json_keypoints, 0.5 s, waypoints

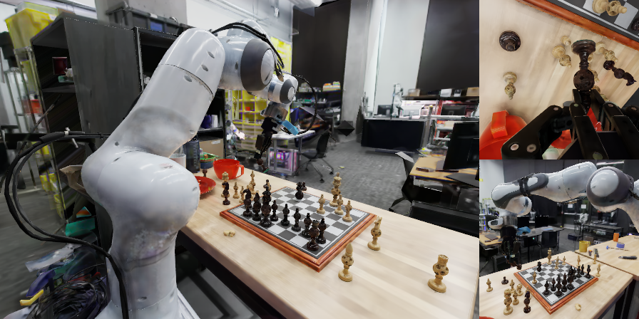R 578 275 162, -37 15 -92, -88 -38 30, 15. Camera -109 -381 387, 65 72 -24, 75 -67 0
{"arm": {"points": [623.3, 257.0, 272.2, 593.5, 281.5, 157.2, 563.3, 268.3, 167.5]}}

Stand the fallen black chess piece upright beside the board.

{"arm": {"points": [667.5, 194.6, 233.7, 616.3, 259.3, 146.0, 600.3, 247.8, 149.1]}}
